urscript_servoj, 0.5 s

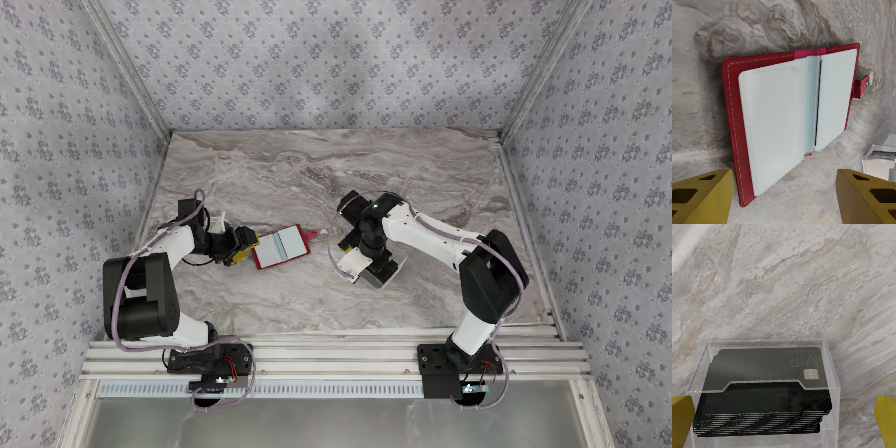R joints 44 98 73 -63 -6 -93, 216 -76 86, -4 9 -99, 68 73 4, 92. L joints 7 85 41 -32 43 -20, 275 229 58, 27 -64 -73, 27 -67 69, 50. Camera -167 -1 955, 50 0 -87, 0 -100 0
servoj([0.7637, 1.7093, 1.2759, -1.1023, -0.0968, -1.6298]) # right
rq_move(2) # right
servoj([0.1154, 1.4812, 0.7151, -0.5593, 0.7421, -0.3456]) # left
rq_move(118) # left

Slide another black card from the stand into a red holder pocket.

servoj([0.7706, 1.7166, 1.2749, -1.1302, -0.0610, -1.6294]) # right
rq_move(0) # right
